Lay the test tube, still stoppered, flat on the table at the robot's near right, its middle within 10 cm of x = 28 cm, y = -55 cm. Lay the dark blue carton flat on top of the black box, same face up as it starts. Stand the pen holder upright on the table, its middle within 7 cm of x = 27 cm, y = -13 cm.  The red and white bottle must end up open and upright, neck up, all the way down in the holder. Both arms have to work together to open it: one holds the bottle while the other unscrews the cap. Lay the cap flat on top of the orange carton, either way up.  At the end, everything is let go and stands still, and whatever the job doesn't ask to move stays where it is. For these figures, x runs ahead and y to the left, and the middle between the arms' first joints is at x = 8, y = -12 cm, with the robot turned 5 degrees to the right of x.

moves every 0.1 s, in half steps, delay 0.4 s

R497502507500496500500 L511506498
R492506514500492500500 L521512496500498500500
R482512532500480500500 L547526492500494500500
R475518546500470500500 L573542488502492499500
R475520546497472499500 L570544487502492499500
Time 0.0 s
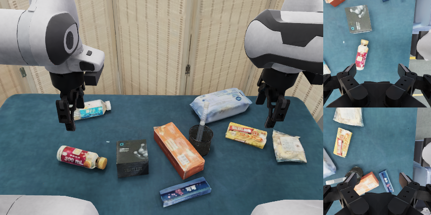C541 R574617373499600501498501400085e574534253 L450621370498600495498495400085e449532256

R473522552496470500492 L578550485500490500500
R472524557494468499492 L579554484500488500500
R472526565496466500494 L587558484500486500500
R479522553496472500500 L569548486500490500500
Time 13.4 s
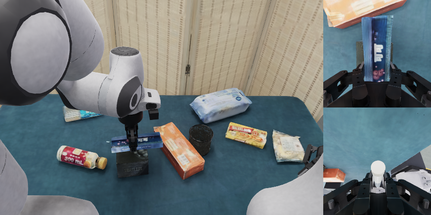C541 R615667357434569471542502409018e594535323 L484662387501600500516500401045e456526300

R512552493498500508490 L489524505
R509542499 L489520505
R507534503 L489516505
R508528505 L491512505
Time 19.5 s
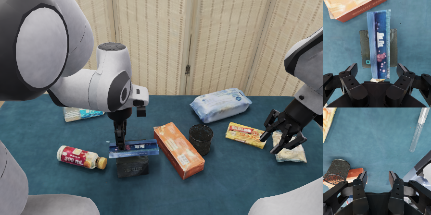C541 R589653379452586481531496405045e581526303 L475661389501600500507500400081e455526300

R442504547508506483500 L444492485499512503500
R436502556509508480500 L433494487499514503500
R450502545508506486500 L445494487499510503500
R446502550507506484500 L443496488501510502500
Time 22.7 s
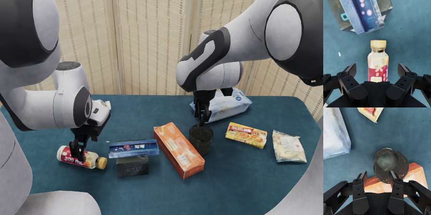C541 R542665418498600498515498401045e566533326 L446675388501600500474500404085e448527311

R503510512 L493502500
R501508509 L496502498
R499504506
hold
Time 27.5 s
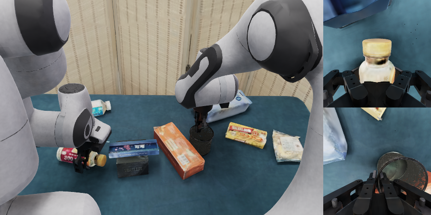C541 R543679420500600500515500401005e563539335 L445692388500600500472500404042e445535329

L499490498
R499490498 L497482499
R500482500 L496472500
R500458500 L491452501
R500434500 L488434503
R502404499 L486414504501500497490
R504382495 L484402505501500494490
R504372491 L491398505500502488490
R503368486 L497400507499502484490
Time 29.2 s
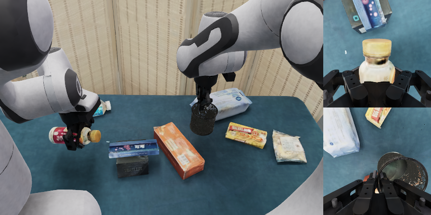C541 R541650419499600502516502401005e567530317 L445666390516599495475499403042e448526307

R471494412 L515488521496502474490
R470494413 L515490524496500474490
R469494411502506503495 L517490524497500472490
R463496403502506503495 L521488527496500467490
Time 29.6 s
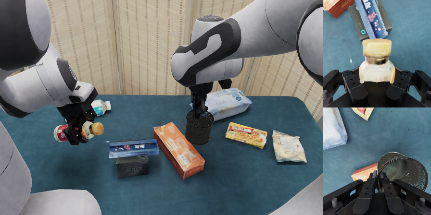C541 R536650406500600499515499401005e568527309 L449661392531595492475500403042e447526306

R470496417502506503495 L515494524498500473490
R465496413502506503495 L514494527498500473490
R463496410501506506495 L517492527497500472490
R460498400501506506495 L522488529494500468490
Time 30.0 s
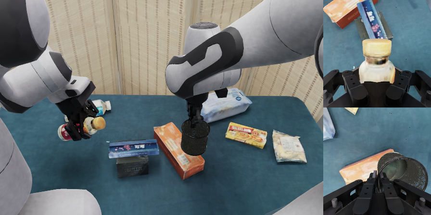C541 R532650396502600499514499401005e568526302 L452657393542590490476500403042e446527308

R468496418501506506495 L516492526496500474490
R466496415500506504495 L515492528498498473490
R466496411501506506495 L517490527498498471490
R461498402501508506495 L522486529496498467490
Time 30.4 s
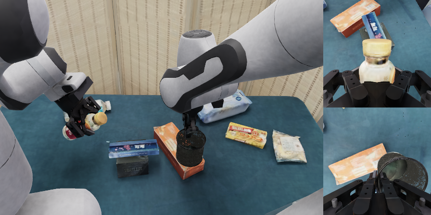C541 R527650385502600499514499401005e569525295 L455654394552584488476500403042e445527311

R469498420500506504495 L514492527498498473490
R470506417500506504495 L516490530497498469490
R469512416500506504495 L522486531497498464490
R472514424500506504495 L521488530496498467490
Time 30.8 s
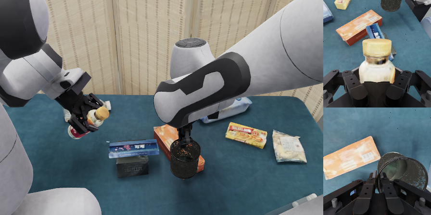C541 R522651375502600499513499401005e570525288 L458651396562577486477500403042e443528314

R473532430500506504495 L523484533496498463490
R477548439501506506495 L527480535494496457490
R486570455499506506495 L533474538493496450490
R492586468499506506495 L531474539492496449490
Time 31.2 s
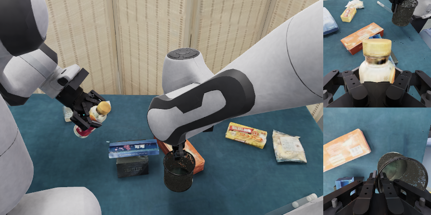C541 R518652364502600500512499401005e572525282 L462648397572568484478500402042e442530318

R494572478496506505495 L522486536496496463490
R493572485495506503495 L520488537496496463490
R492566491495504503495 L524486535496496463490
R491554494 L522484531497496464490
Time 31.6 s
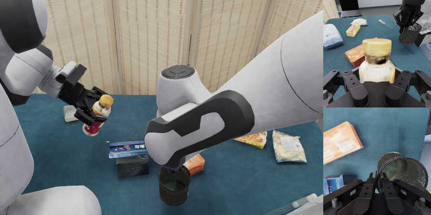C541 R515658358502600502511502401005e571525281 L467643399583552482479500402042e439532323

R494552494 L522486531497496464490
R497546495 L520486532497496464490
R500542496 L520486532496496467490
R501530497 L515494528499496475490
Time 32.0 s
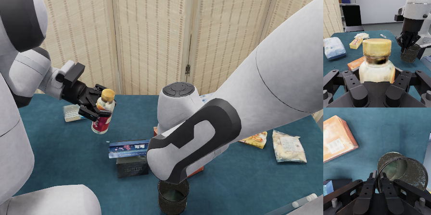C541 R515667356500600501511501401005e567525289 L470639402591537481480499402042e437535328

R501526497 L512496528500496477490
R501522497 L513496525500496477490
R499522498 L513492525500496477490
R501520497 L513494525500496477490
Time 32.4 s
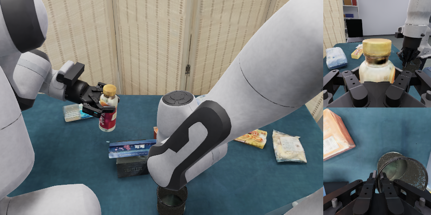C541 R514673356500600500510500401005e564526296 L473635404595524481481498402042e435538333

R501520497 L510496524501496478490
R501520497 L510496524499496479490
R501516497 L506500522501496483490
R498512497 L504504521502496487490
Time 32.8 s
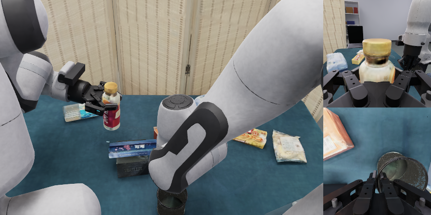C541 R514676356500600500510500401005e562526299 L475634405597516481481498402042e433540335

R498508497 L503506520503496489490
R499506498 L500506519501496490490
R499504498 L501504516502496492490
R499504498 L501506516502496492490
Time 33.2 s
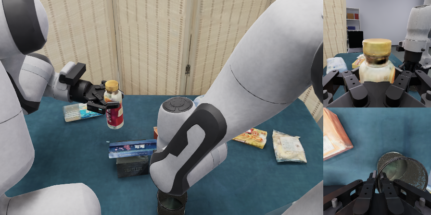C541 R514678356500600500510500401005e561526301 L477632406598510481481498402042e433541337

R499504498 L499506514502496492490
L499506510501498494490
L500504504
hold
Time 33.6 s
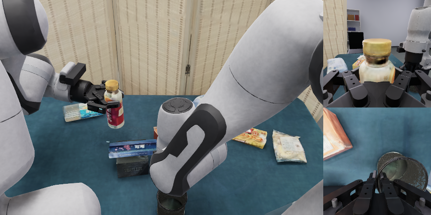C541 R514678355500600500510500401005e561527302 L477632406598509481481498402042e432542338

hold
L502496499
L502496499
hold
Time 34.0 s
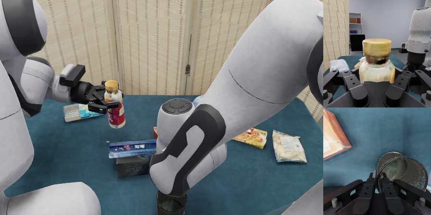C541 R514679355500600500509500400005e561527302 L477633408598506482482499402042e431544340

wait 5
R500498500500500500525
R500498500500500500525
R500498500500500500524
R500500500500500500515
R502486499500500500506
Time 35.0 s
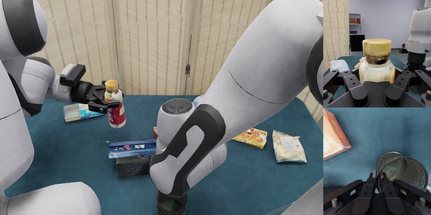C541 R514679355500600500509500400006e561527302 L477633408598505482482500402042e431544340

R502474499 L500502496
R499440503 L501502497
R498408501
R489372509500498500506
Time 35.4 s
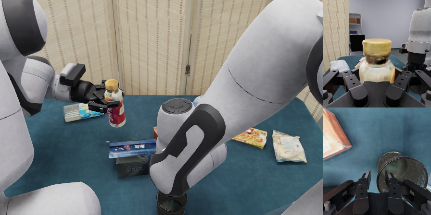C541 R514678355500600500509500400031e561527302 L477633408598506482482500402042e431544340

R481346514500496500506
R470336523499496503511
R464334529498494504507
R457340533495494503512
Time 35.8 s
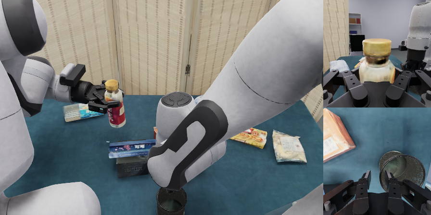C541 R514673357500600500508500400031e563526296 L477633408598506482482500402042e431544339

R456346535495494503507
R453352538492492503512
R453354541492492503507
R452360548494492501512
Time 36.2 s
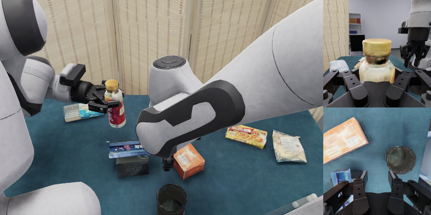C541 R510650363501600503509503400044e570525282 L477633408598506482482500402042e431543339

R452366555493492500506
R450396559493492500508
R444426565492490498500
R446452564491492496500
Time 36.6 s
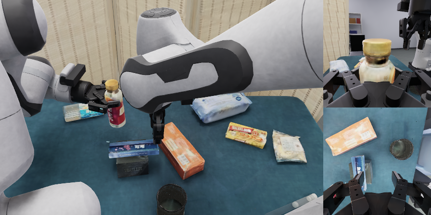C541 R502628370500600503510503401057e572526279 L477633408598506482482499402042e431543339

R440476567489492497500
R435488570489492497500
R430492574491494496500
R443494556492494498500
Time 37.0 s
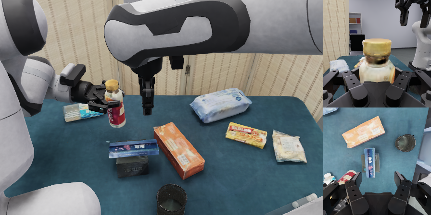C541 R495611378499600504512504401066e570525283 L477633408598506482482499402042e431543339

R441494557492496498500
R440492558493496497500
R436488563493496497500
R444490554493498497500
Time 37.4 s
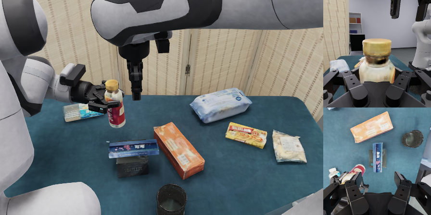C541 R487608389499600503514503401066e565526295 L477633408598506482482499402042e431543339

R445492548493498497500
R453494541493498497500
R456494535493498497500
R460494527494496499500
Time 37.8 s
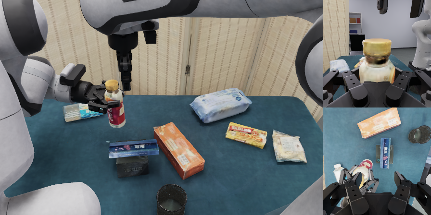C541 R480607398499600503516503401066e560528306 L477633408598506482482499402042e431543339

R464494522496496498500
R469494514496496498500
R473494510495498496500
R475494506495498496500
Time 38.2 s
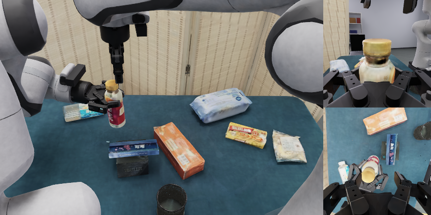C541 R475607405499600502516502401066e556531315 L477633408598506482482499402042e431543339

R476494508495498496500
R476494508
R479496504
R483496499
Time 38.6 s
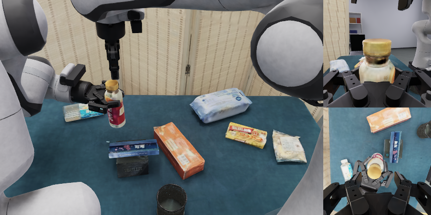C541 R471606409499600502516502401066e554533319 L477633408598506482482499402042e431543339

R487498494
R490498492
R491496489
R493496488
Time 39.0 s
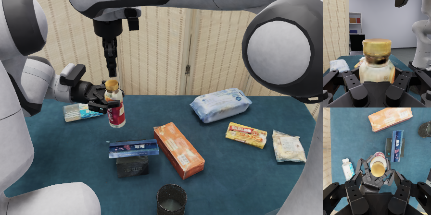C541 R470606411499600501516502401066e552534322 L477633408598506482482499402042e431543339

R492496491
R495498496
hold
hold
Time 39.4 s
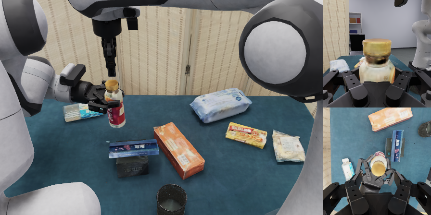C541 R469606411499600501517501401066e552535323 L477633408598506482482499402042e431543339

R504502502
hold
hold
hold
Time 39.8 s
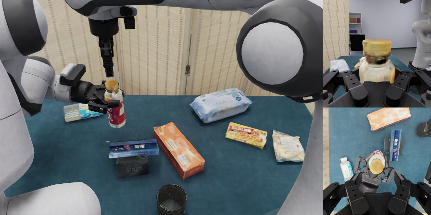C541 R468606410500600500517500402066e551535323 L477633408598506482482499402042e431543339

hold
R499506498
R500512500
R499526503499500498500
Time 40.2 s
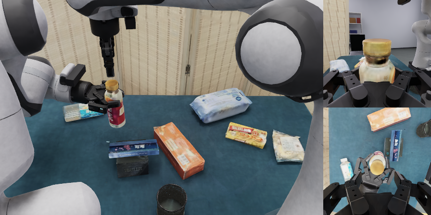C541 R468606410500600500517499401066e551536324 L477633408598506482482499402042e431543339

R498542504
R498556504500500496500
R496566505
R496564505
R498558504
R501542502
R503530501
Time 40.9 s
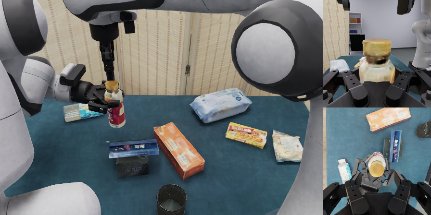C541 R468610410503600498518498402066e550537325 L477633408598506482482499402042e431543339

R503518501
R501510502
R501508502
R501506502
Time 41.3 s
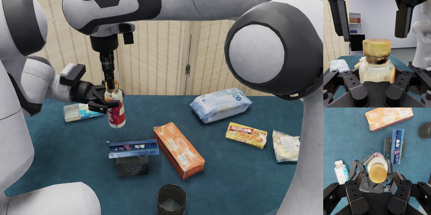C541 R468618410504600497518497402066e549538327 L477633408598506482482499402042e431543339

R501506502504500502460
R502506499504500502460
R503506498504500502460
R505504497503500501460
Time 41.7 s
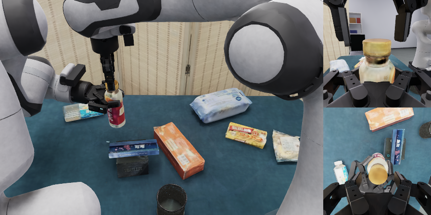C541 R468619410504600497518497402066e549538327 L477633408598506482482499402042e431543339

R507498496502500499460
R506496499502502499463 L501496497
R506496499500500500463 L501496497
R504496500500500500463 L501498497
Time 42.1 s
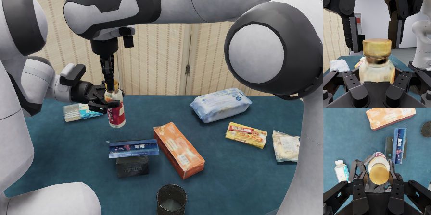C541 R467620411503600498518498402041e549538327 L477633408598506483483499402042e431543339

R504496500500490500490 L498498497
R503496501500480500490
R503496501498456501490
R503496501498434501490
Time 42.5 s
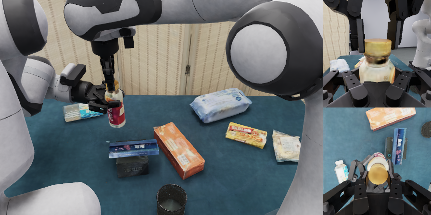C541 R467620410503600499518499402037e549538326 L477633408598507482482499402042e431543339

R501496502498414501490
R501494502497400499490
R502494503496392500490
R502494503496390500490
